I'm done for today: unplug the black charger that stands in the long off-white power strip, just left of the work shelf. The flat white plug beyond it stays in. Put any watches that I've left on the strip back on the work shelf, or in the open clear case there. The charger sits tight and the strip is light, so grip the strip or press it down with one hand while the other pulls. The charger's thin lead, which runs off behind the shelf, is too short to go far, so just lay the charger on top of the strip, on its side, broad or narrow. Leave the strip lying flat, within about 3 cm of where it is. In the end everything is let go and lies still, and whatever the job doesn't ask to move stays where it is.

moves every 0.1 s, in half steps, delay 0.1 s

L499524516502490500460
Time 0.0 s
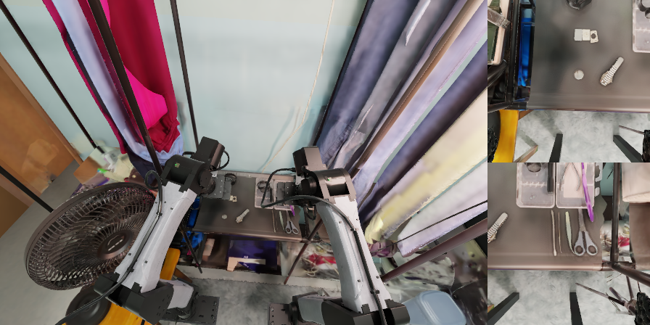C546 R545639347505589545599499490094 L475637353503588547600501493094

L498550534504480502460
L497566546506472502469
L495562556514466501489
L496554566518462501494
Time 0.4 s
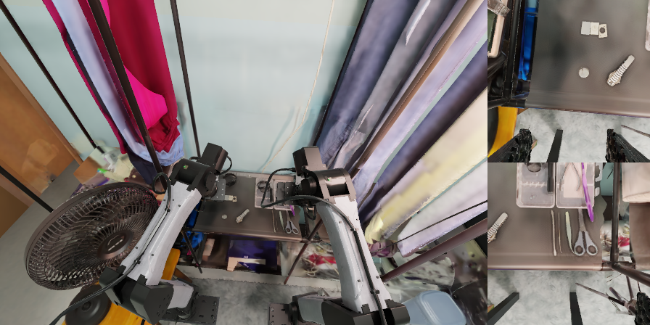C546 R545639347505589545599499490094 L475647355498590544600502500047

L496554568520462501500
L494556570520460503500
L492560571520460503500
L492556569518462503500
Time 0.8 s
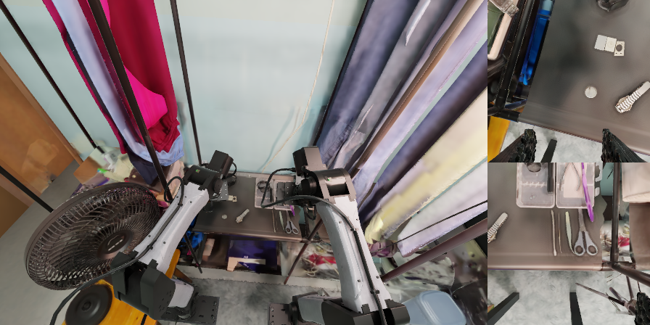C546 R545639347505589545599499490094 L474658363489588547599504516044

L486554569518460503500
L480554569520458503500
L475546562518462503500
L464544562518458505500
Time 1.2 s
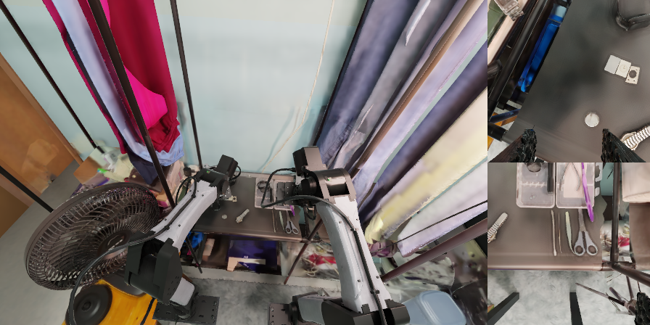C546 R545639347505589545599499490094 L474669371480586548595504532044

L454542565518456505500
L451536557516460505500
L441534553514460505500
L433530554516458507500
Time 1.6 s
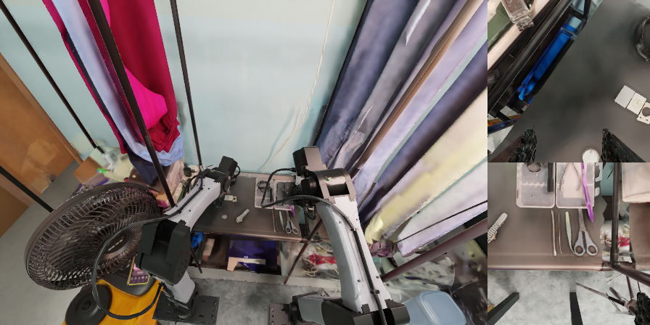C546 R545639347505589545599499490094 L469677380471583547588503548044

L437524550514460507500
L429518552514460507500
L429508552514462507500
L427496554516464507500
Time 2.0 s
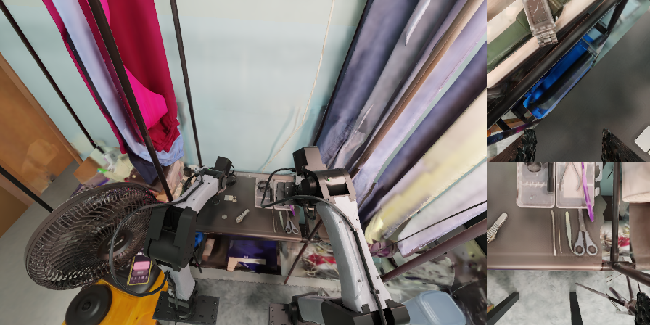C546 R545639347505589545599499490094 L460684385462582543578504562044

L445486545516472507500
L454484539516476507500
L458486534514478507500
L456488535512478507500
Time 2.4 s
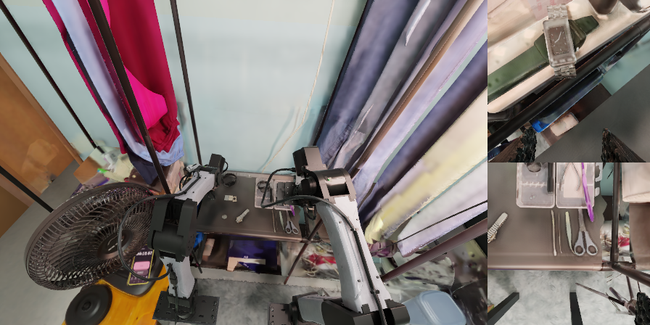C546 R545639347505589545599499490094 L453685390456580541570502571044

L458490532510480507500
L464488528510482505500
L467488526508484506500
L469488524508484506500
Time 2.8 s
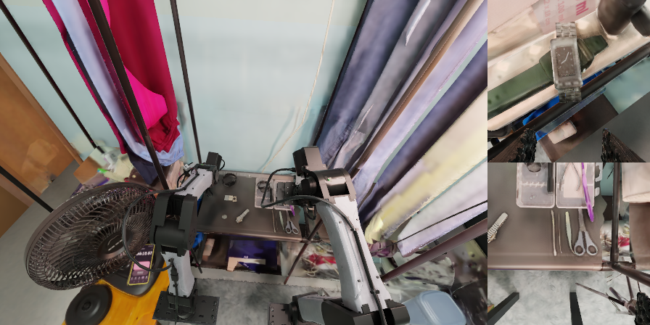C546 R545639347505589545599499490094 L449686393453579540565501576044

L469488522508486508500
L469490520506486508500
L473490518506486508500
L477488517506488508500
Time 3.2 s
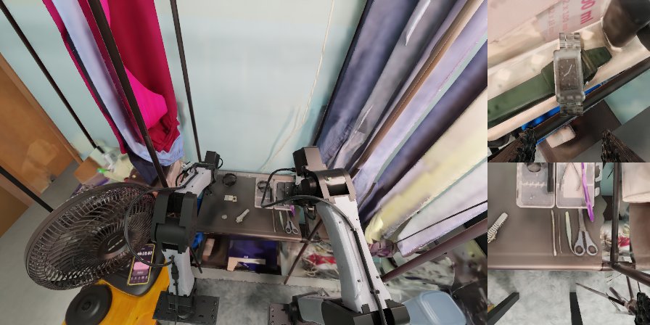C546 R545639347505589545599499490094 L446687395451578539562500578044

L481488511506490506500
L483486511506492506500
L483486511506492506500
L482486509506492506500
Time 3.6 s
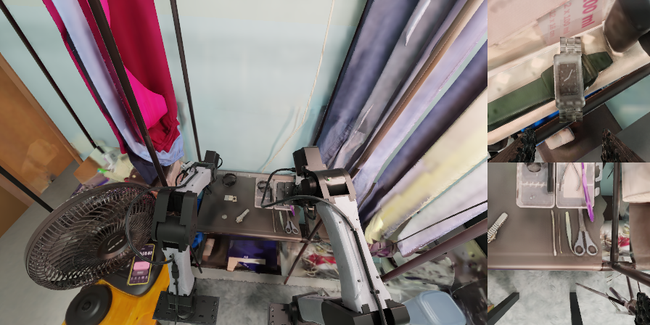C546 R545639347505589545599499490094 L446687396450578538561500579044

L486488509504494506500
L490494507502496504500
L496498504
hold
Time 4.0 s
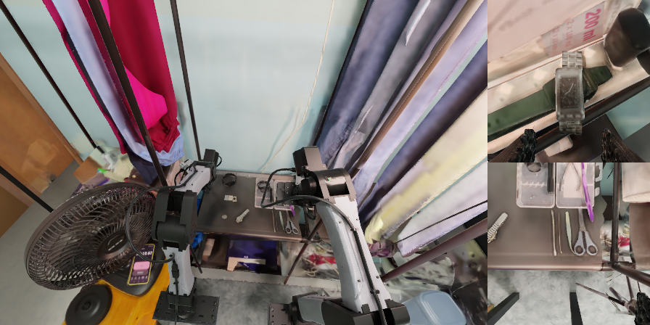C546 R545639347505589545599499490094 L444685397448576539559499581044

hold
hold
hold
L485520513
L471540526
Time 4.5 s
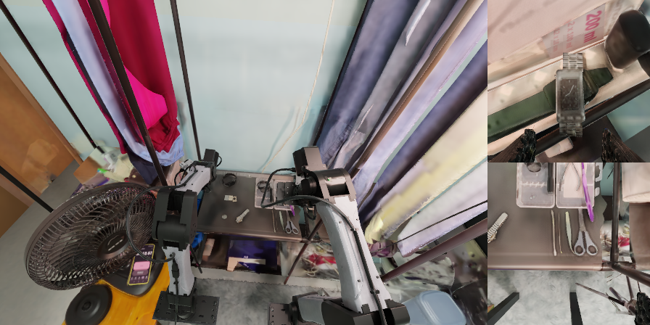C546 R545639347505589545599499490094 L444685397447576539558499581044

L473538524
L477538525
L486530527502508500500
L493526522502508500500
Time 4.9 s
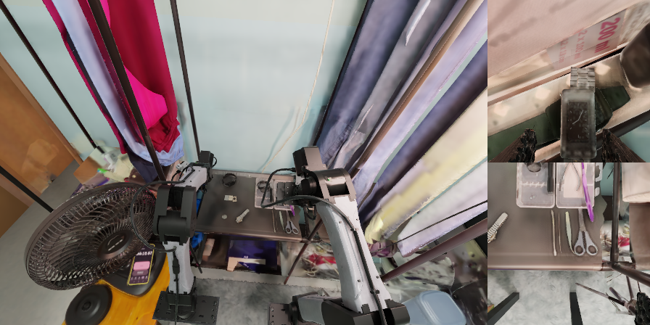C546 R545639347505589545599499490094 L438691400445575537555500583044

L493528516498508498500
L497528512498508498500
L500522508496508498500
L504518506496510498500
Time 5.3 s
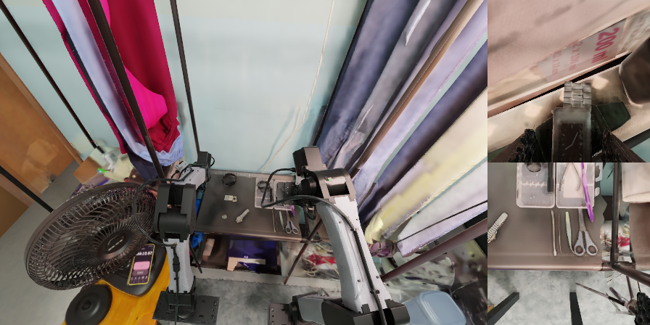C546 R545639347505589545599499490094 L435693403445574538555499583044

L508514502496510496500
L510512501496508496500
L510512499496508496500
L510512499496508496495
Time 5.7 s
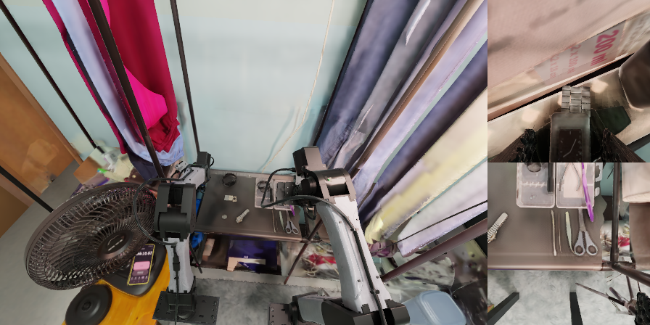C546 R545639347505589545599499490094 L435694403444574538556499583044

L510512499496508496495
L508512498496506496500
L506510496
L504510494
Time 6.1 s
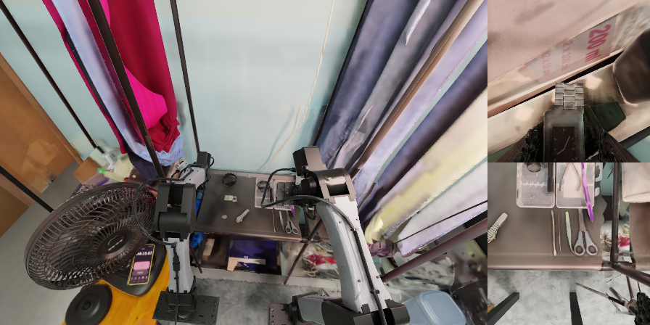C546 R545639347505589545599499490094 L436694404447575539558499581040

L502508494
L500506494498500500460
L500504496500500500460
L500502498500500500475
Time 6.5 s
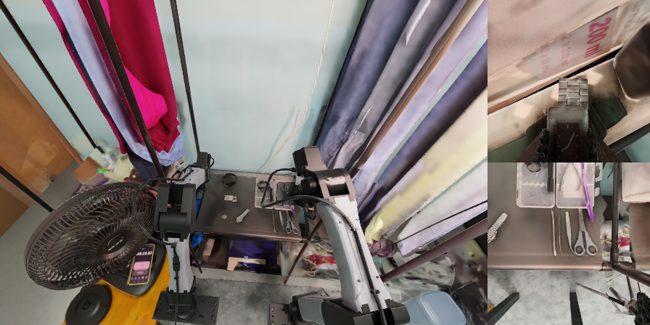C546 R545639347505589545599499490094 L436695404447576539559499581025

L500502496500498500475
L500502496500498500475
L502490496
L502476494
L504464494
L506452494
L504452496
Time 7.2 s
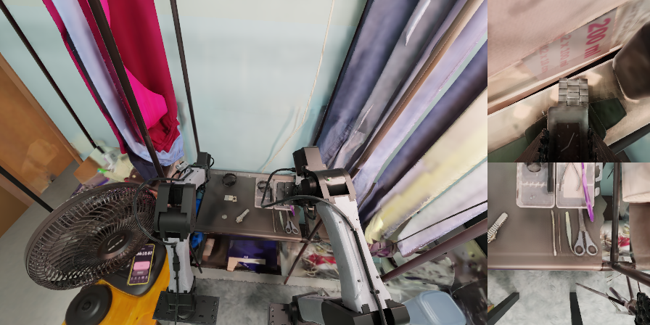C546 R545639347505589545599499490094 L436695404447576539559499581025

L502452498
L500452500
L502452504
L502452506506498500490
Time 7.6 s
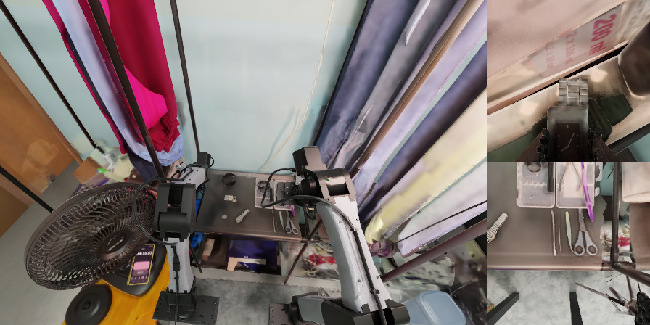C546 R545639347505589545599499490094 L436695402447577537559502581025

L502456506508498500490
L500462506508498500490
L502472504508500500490
L502480506506500502490
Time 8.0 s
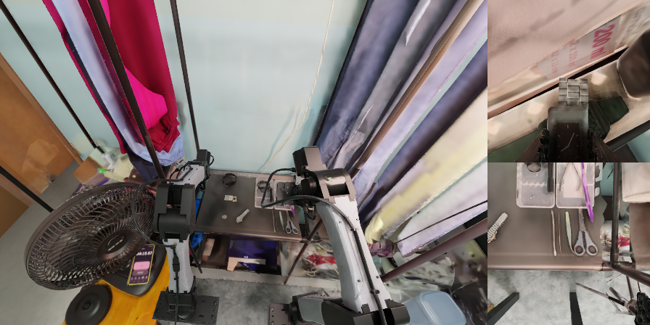C546 R545639347505589545599499490094 L436691402447577536558502581025

L502490506
L502498504
L500500504
hold
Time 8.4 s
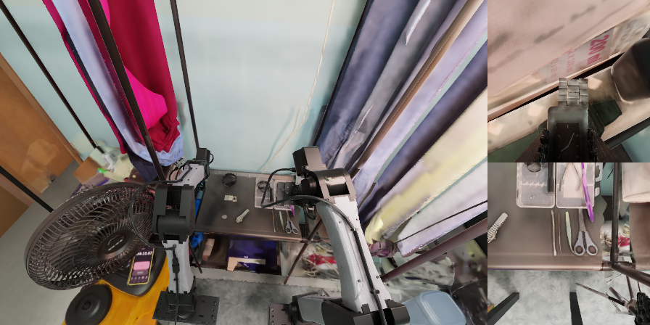C546 R545639347505589545599499490094 L436689403447576538558500581025

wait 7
L528510504502508500490
L558520505502516500490
L578528504500520500490
L586538495496522500490
L582542491496522500490
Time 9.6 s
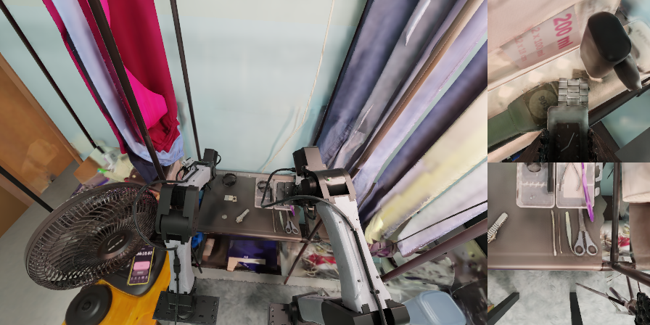C546 R545639347505589545599499490094 L446690405450575544564498577025

L574546490496522500490
L572556490494520500490
L570562492494520502490
L560564493494518502490
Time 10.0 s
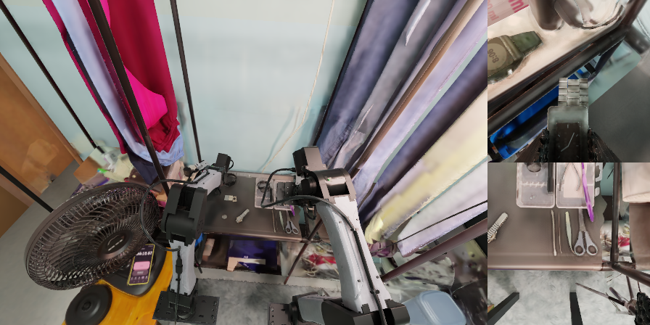C546 R545639347505589545599499490094 L459693405456574550572497569025

L546590491492512502490
L533614490488506503490
L517612487486504505490
L507598484486502505490
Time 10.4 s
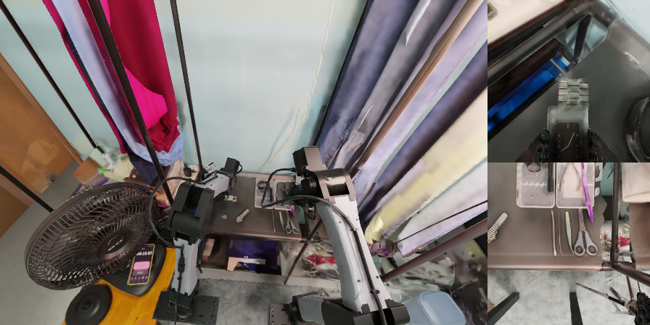C546 R545639347505589545599499490094 L468699406460574554577495564025

L499576484490500503490
L493558488494498502490
L493554484492498502490
L491556480488498503517
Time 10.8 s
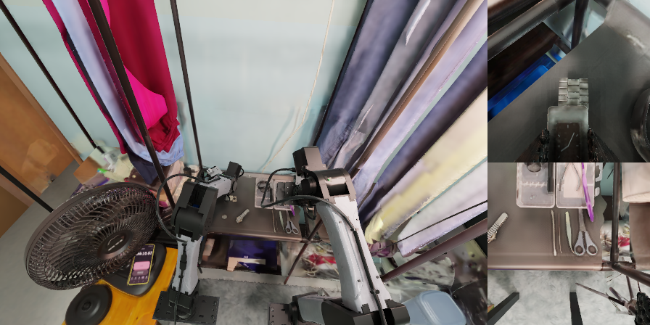C546 R545639347505589545599499490094 L470703407460573555578495563025

L491556478488498503517
L491556476488498503516
L491556476486498503500
L493552476486500503500
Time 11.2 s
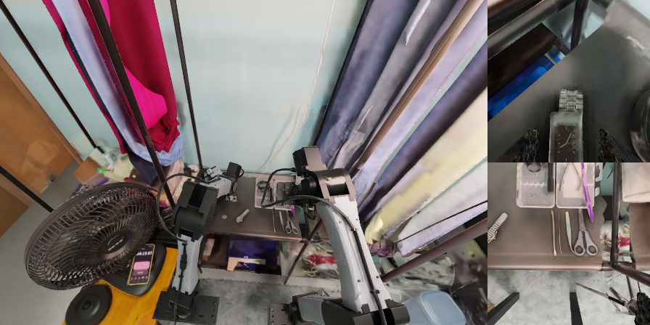C546 R545639347505589545599499490094 L469705406460573555577496563041

L495534484490500503500
L506490472
L518456461
L505428452500502500526
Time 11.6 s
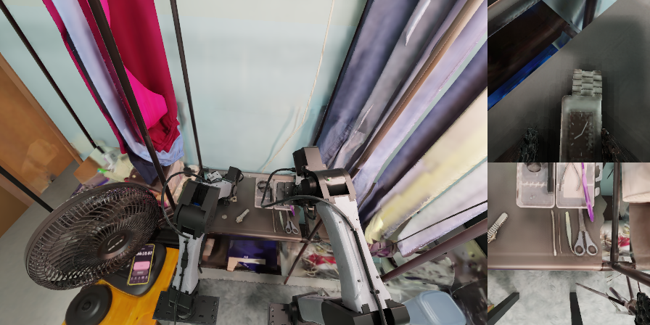C546 R545639347505589545599499490094 L469710403458575551577500564041

L489402447502506500526
L454394465506508500513
L431406480506512502500
L423430490502514502500
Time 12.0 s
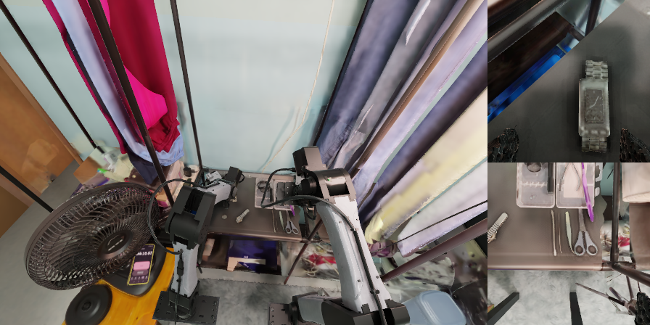C546 R545639347505589545599499490094 L467701397459574553578499562067

L422446496500518502500
L436448504504524500500
L446442507508526500500
L469444512510524497500
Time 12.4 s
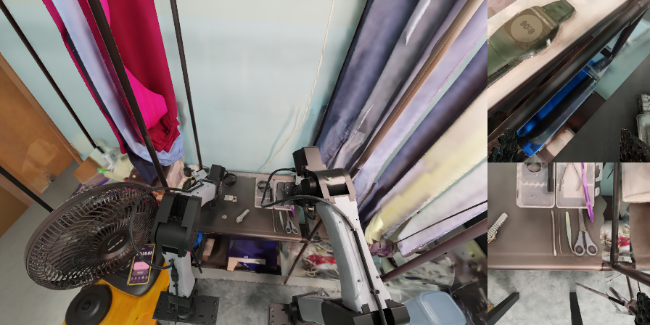C546 R545639347505589545599499490094 L452697394458575551579503561067

L477446517510522497500
L481452515510522497500
L479456511510520497500
L478454509512516497500
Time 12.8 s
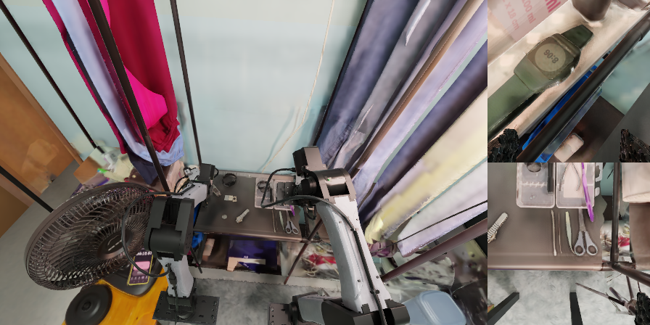C546 R545639347505589545599499490094 L446695395460575553582504556067

L485450513512516497500
L491450515514516497500
L491452515512516497500
L491452513512514497500
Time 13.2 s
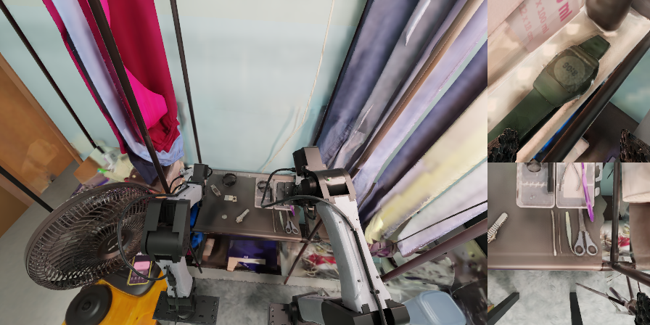C546 R545639347505589545599499490094 L442694394461575554584504554067

L491452513512514497500
L495452512514512497500
L501452512514512497500
L505454512514512495500
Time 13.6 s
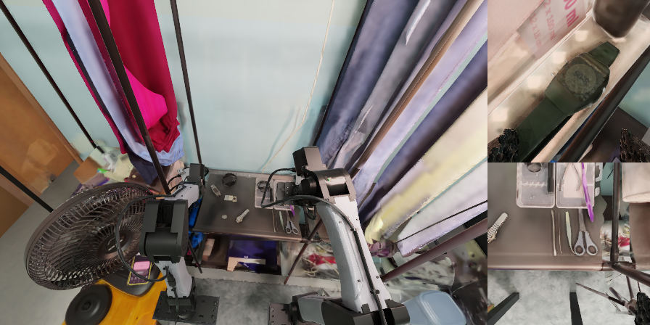C546 R545639347505589545599499490094 L440694394462575555585504553067

L507456512514510495500
L507456512514510495500
L507456512514510497500
L505460512512508497500
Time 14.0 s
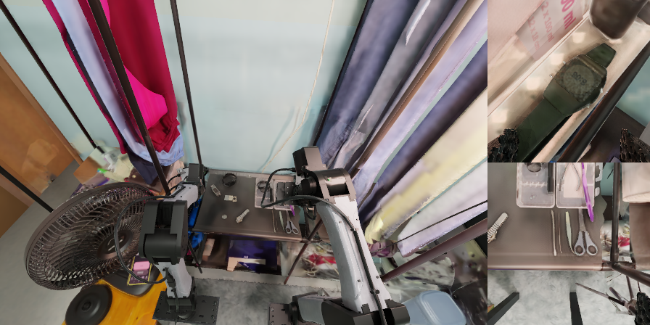C546 R545639347505589545599499490094 L440692395464574557586503551067

L503474510508506498500
L502494504
hold
hold
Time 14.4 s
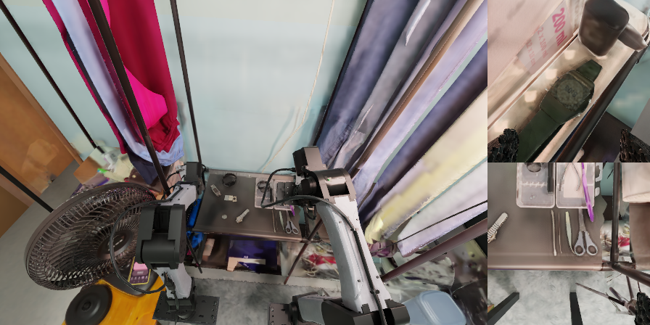C546 R545639347505589545599499490094 L440688396467572561587499549067

hold
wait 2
L489520519
L480540537
L482542535
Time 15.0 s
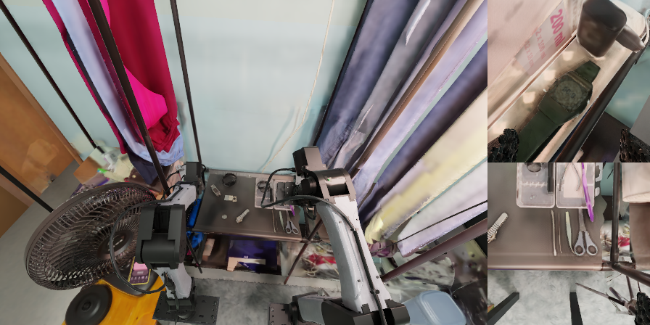C546 R545639347505589545599499490094 L440688397467571562587499548067

L482552541
L485540545
L487526545
L488522539
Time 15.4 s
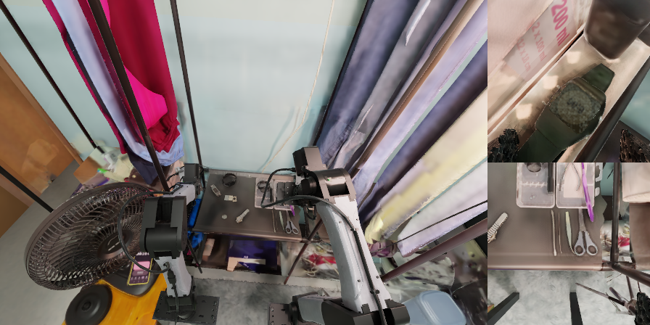C546 R545639347505589545599499490094 L437696400467573560587500549067

L492518535
L496512530
L495512524
L497510518
